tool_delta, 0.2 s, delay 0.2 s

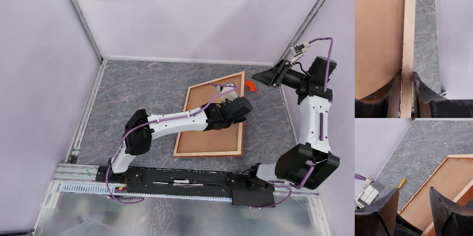R 318 556 494, -74 16 65, 59 62 52, 43. L 277 690 401, 51 54 67, 78 -61 -11, 15. Camera 910, 1 88 48, 100 -1 0

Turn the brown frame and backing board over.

R450595472486468472499 L469419557538509528485
